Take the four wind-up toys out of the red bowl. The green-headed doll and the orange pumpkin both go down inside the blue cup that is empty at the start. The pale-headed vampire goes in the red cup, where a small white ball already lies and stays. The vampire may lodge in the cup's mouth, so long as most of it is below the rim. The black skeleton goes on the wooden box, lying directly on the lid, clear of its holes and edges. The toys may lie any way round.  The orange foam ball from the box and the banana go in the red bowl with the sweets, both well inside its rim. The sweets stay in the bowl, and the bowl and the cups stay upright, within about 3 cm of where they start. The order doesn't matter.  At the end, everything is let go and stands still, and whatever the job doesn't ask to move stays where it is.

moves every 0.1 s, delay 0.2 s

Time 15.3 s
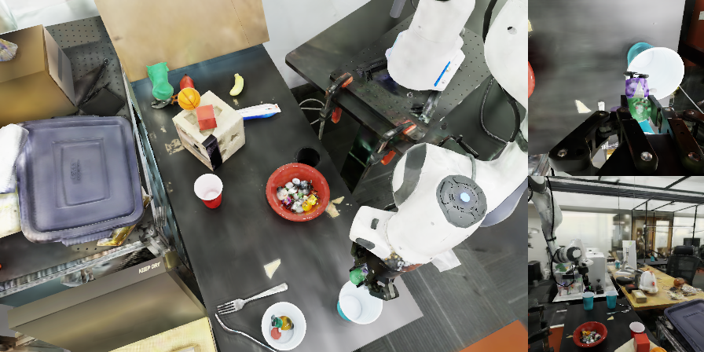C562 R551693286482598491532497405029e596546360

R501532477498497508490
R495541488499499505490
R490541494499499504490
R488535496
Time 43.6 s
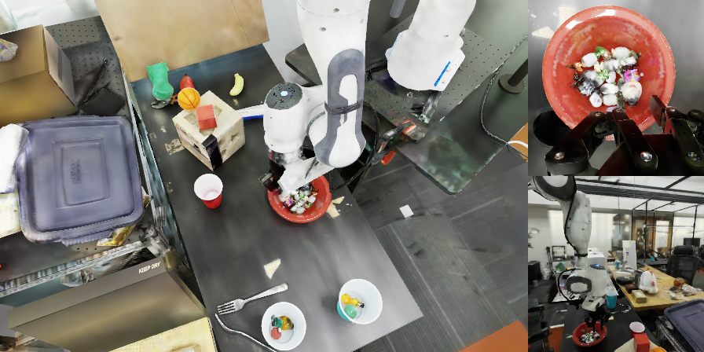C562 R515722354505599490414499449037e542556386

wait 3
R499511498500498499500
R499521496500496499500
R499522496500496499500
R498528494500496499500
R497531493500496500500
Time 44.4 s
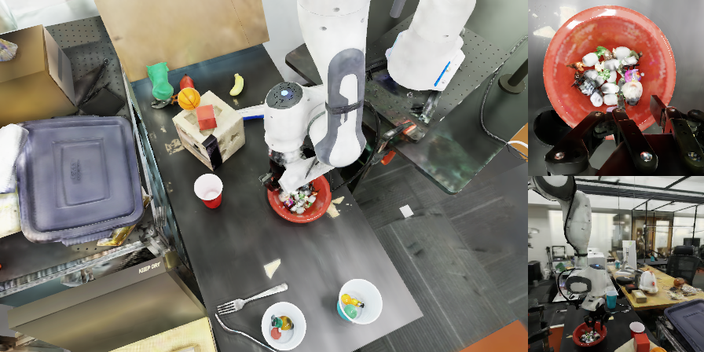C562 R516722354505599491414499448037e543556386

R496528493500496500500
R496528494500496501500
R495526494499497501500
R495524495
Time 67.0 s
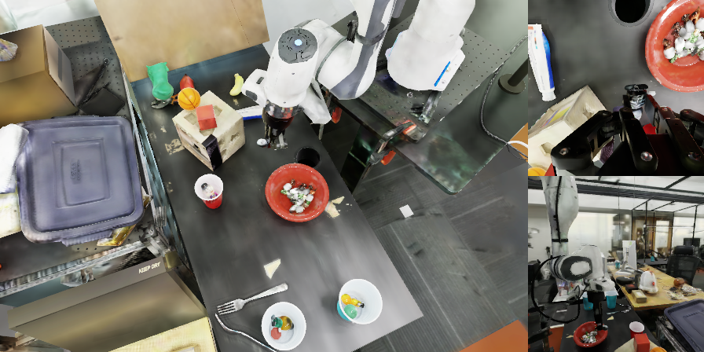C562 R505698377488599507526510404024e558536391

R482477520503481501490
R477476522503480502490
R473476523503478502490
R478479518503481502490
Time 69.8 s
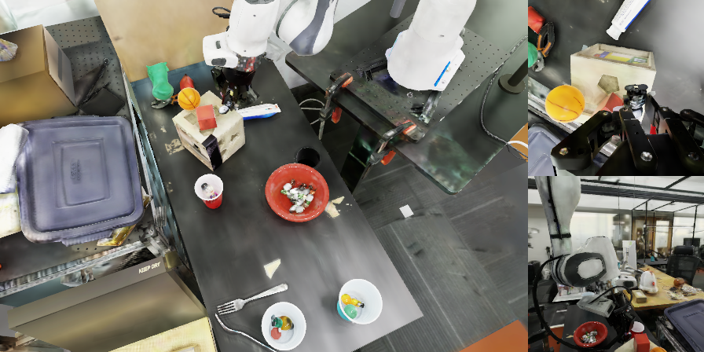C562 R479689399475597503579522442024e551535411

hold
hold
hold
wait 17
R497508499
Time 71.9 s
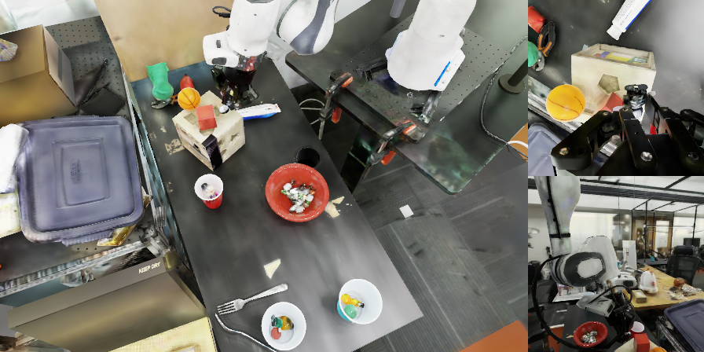C562 R479689399475597503579522442024e551535411

R494516497
R494517497
R492522496
R489524496
R487525496
R487524497
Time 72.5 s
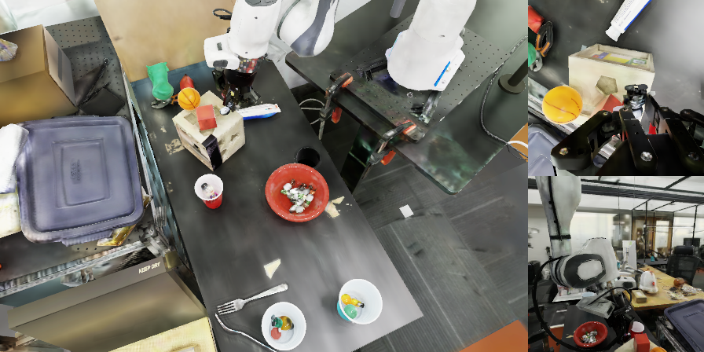C562 R479691399475597503579522443024e550536410

R488523497
R489521497
R490520497
R490519497
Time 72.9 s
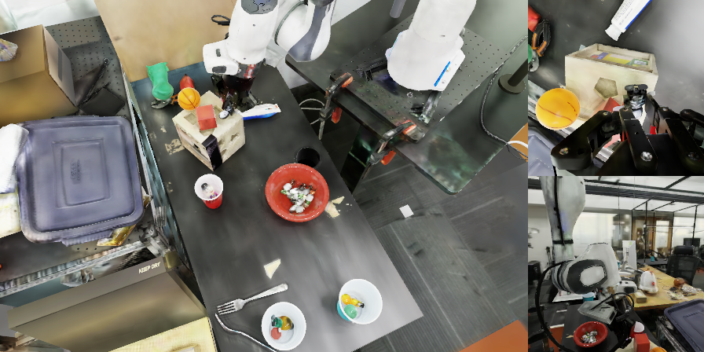C562 R478695399476597503580522444024e547539408

R492517498
R493514498
R493512498
R493510498
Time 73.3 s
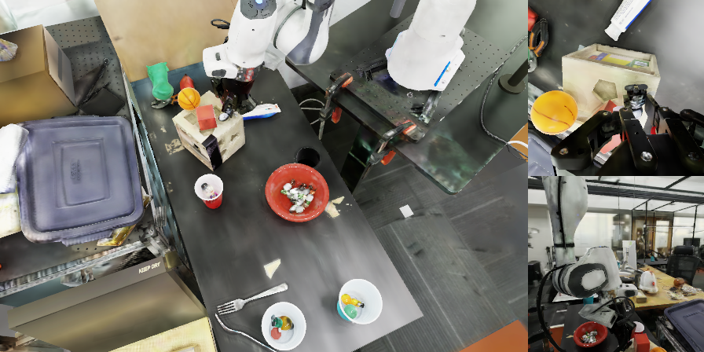C562 R478697399476597503580522444024e545541407

R493510497499503501514
R493510497499503500508
R493510497499502500508
R494509497
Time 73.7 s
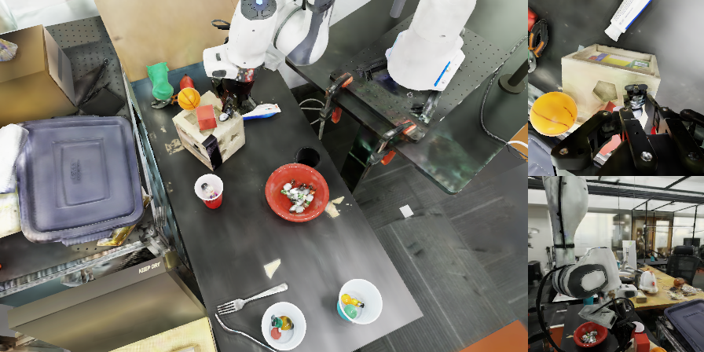C562 R478697399475597503580522444027e545542406

R496508497
R498505497
R499502498
hold
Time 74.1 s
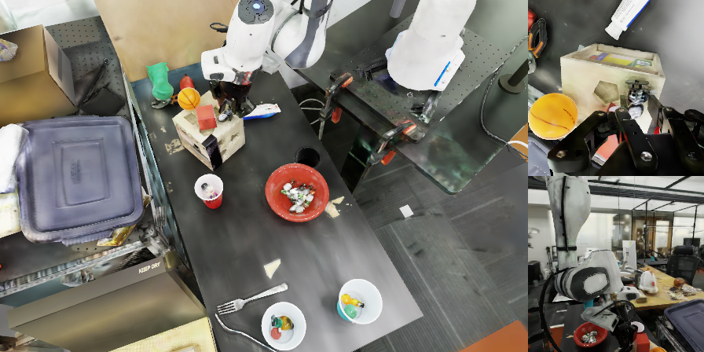C562 R476700399475597503579522443032e543544405

R500497501
R500497502
R501497502
R501497501
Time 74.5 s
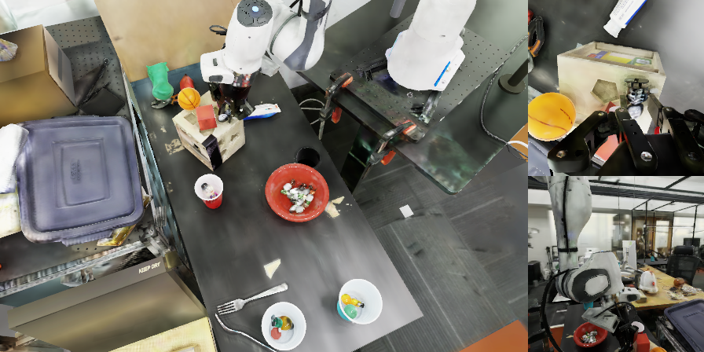C562 R476700398475597502579521442032e542545405

R502497500
R502497500
R502497500
R501497500
R502497500
R502498500
R503499501
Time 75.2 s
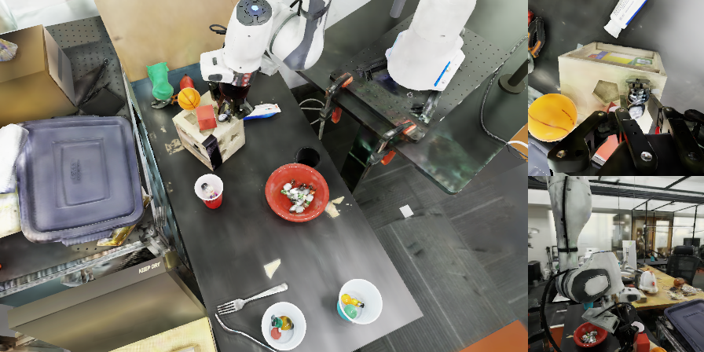C562 R476700398475597502578521442032e542545406

R503500501
R503500501
R502500501
hold
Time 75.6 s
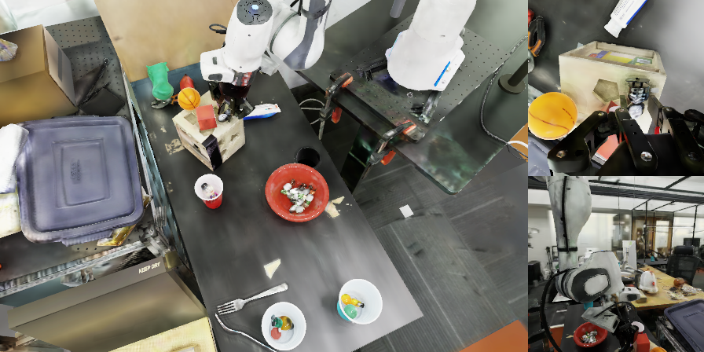C562 R476700398475597502579521442032e543544406

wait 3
R503488501
R506475500
R511461511502498498500
R514451521503496497500
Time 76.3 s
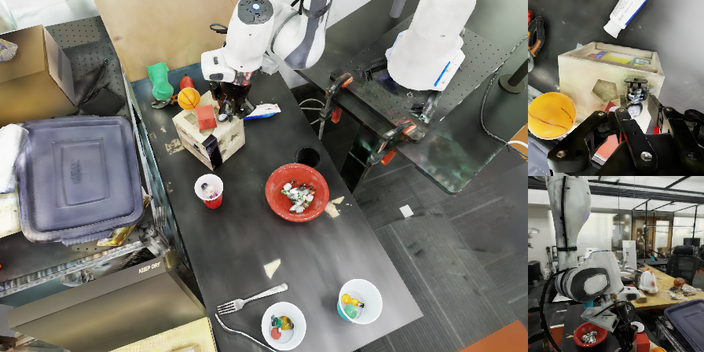C562 R476699398475597502579521443032e544543407

R512463535504494495517
R508479546505493494517
R506497551505492493514
R504507538503493494505
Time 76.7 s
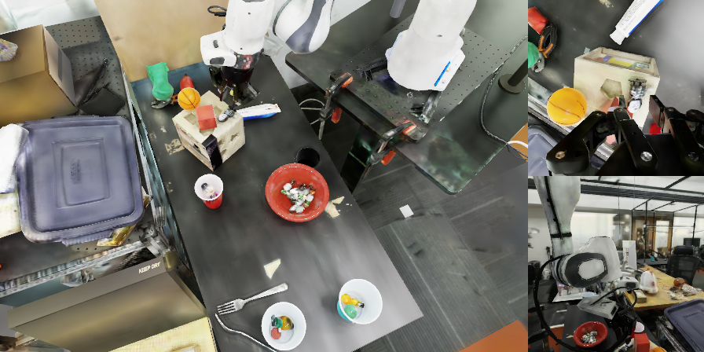C562 R479689404478597504582521447039e550535415

R502516534503493494500
R500520532503492494500
R497525535504491493500
R494524529503493494500
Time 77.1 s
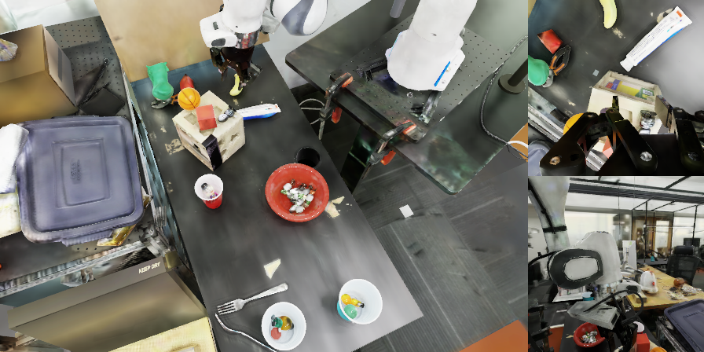C562 R481688416483598507586519453049e552533424

R491527531503493494500
R489530532503493494500
R489533536503492493500
R489530529502494495500
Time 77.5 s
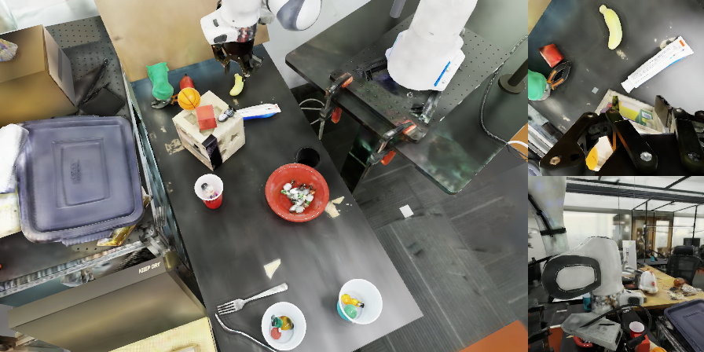C562 R482692428489599510591514462049e550535429

R489533529502493495500
R489536530503492494500
R489539533504491493500
R488535527503493495500
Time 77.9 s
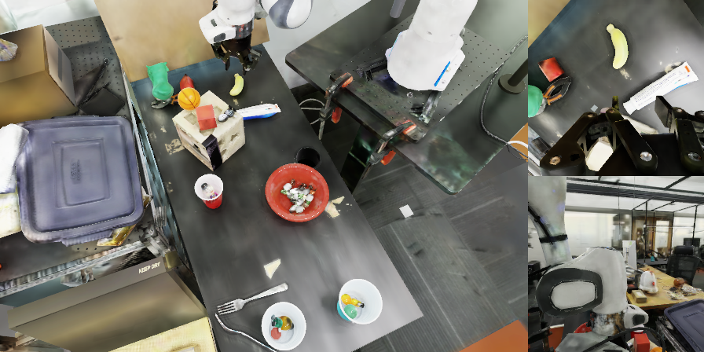C562 R482698439493599513595510469049e546540434

R488537526503494495500
R490537524503494495500
R490537522503494495500
R491534520502495496500
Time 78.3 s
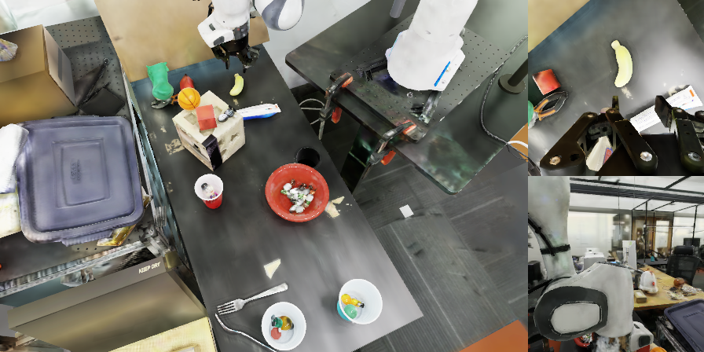C562 R482705447498599516597506477049e541545437

R491531517502496497500
R492526513501497498500
R492524510501498498500
R493522507501498498500
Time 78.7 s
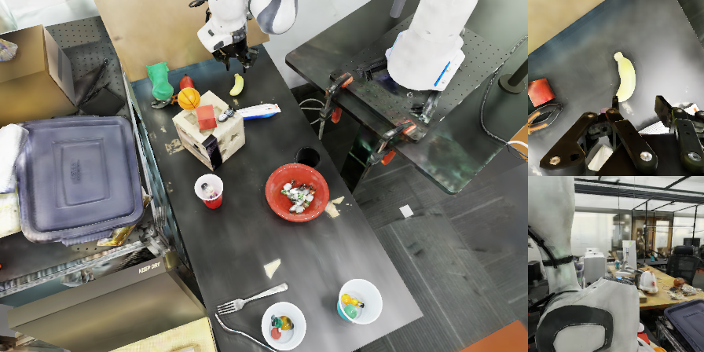C562 R481711452501598518598502481049e538550439

R493521506
R494521506501498499500
R495522506501498499500
R495522506502498498500
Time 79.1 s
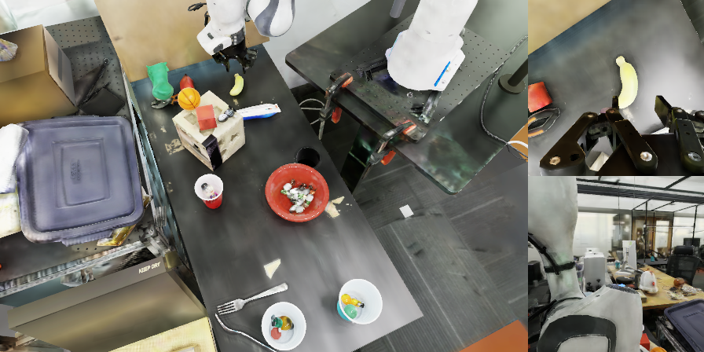C562 R481714454503598519599501484049e536553440

R494520505
R494517503
R494514502
R495513501
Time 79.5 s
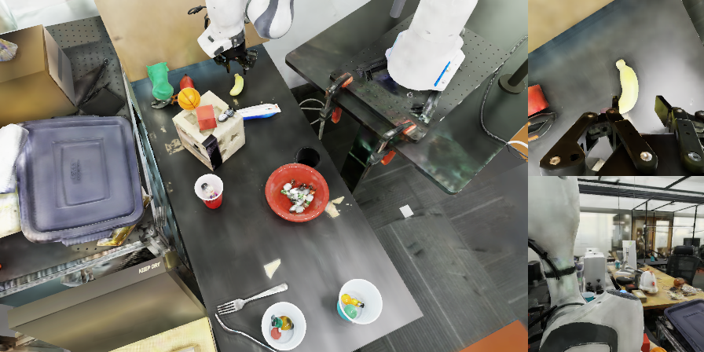C562 R481717456504598520599499486049e534555440

R495512501
R495512501
R496511500
R497508500
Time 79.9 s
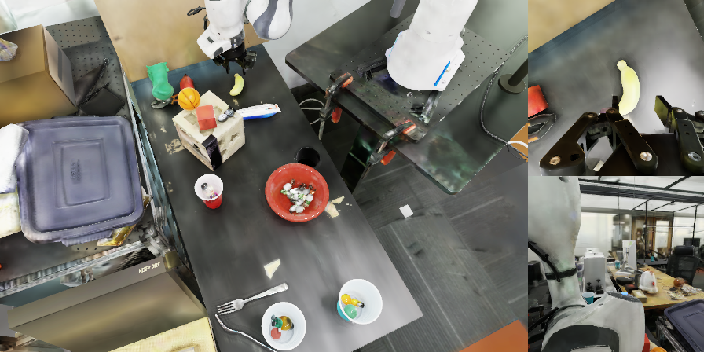C562 R480718456504598521599499486049e534557440

R498505500
hold
hold
R500497500
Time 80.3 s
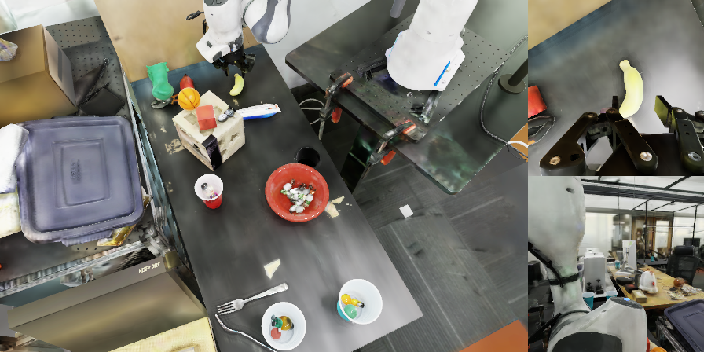C562 R480721456504598521599499487049e532559440

R501497499
R501497499
R501497499
R501497499
R501497499
R501497499
R501497499
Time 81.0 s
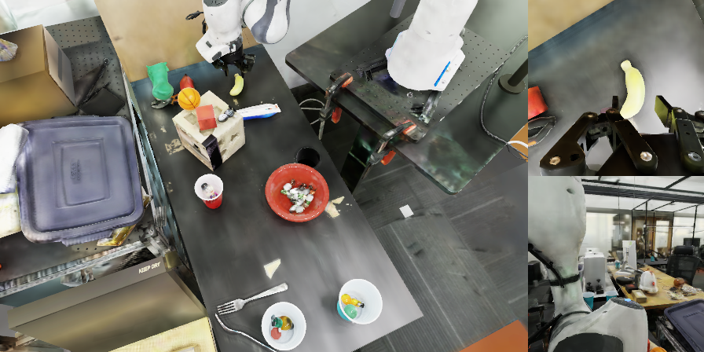C562 R479721456504598522599499486049e532559440

R501497499
R502498499
R502498499
R503499499
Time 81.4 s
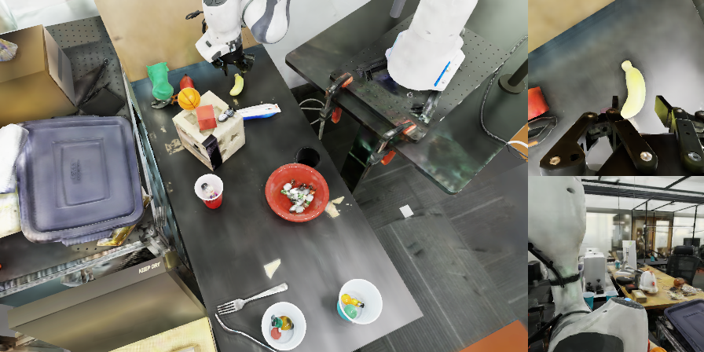C562 R479720456504598522599499486049e532559440

R503500499
R502500499
hold
hold
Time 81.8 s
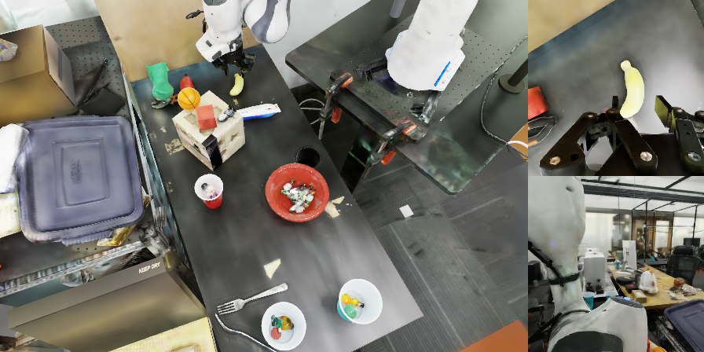C562 R479720456504598522599499486049e532559440

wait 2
R501511500
R502521501499499500500
R503531502
R502540504499498501500
R499542506
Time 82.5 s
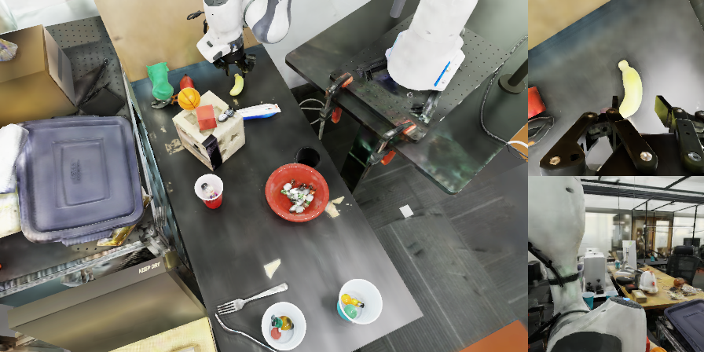C562 R481721456505598521599498486049e532560440

R495541507
R493537507501498502500
R491534506501498502500
R492525505501497502500
